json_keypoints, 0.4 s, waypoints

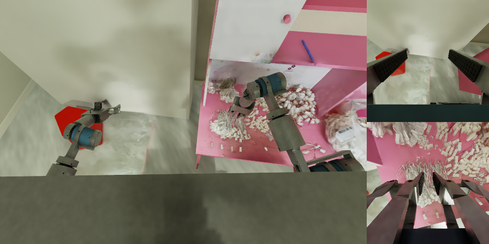R 505 -263 87, 28 -12 -95, -38 -92 0, 21. L 566 396 104, 73 1 -69, 2 -100 0, 92. Base. Camera 59 1 886, 46 1 -89, -1 -100 -2
{"right": {"points": [472.3, -249.1, 201.9, 513.3, -244.3, 87.4, 497.6, -282.3, 87.6]}, "left": {"points": [479.0, 394.5, 186.0, 567.3, 340.0, 103.6, 565.4, 452.4, 103.9]}, "base": [0.0, 0.0, 0.000]}

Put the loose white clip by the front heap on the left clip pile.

{"right": {"points": [542.3, -231.5, 186.7, 598.1, -234.1, 78.4, 578.8, -272.2, 77.8]}, "left": {"points": [478.3, 394.7, 186.0, 567.1, 340.4, 103.9, 565.1, 452.8, 104.5]}, "base": [0.0, -0.1, 0.001]}
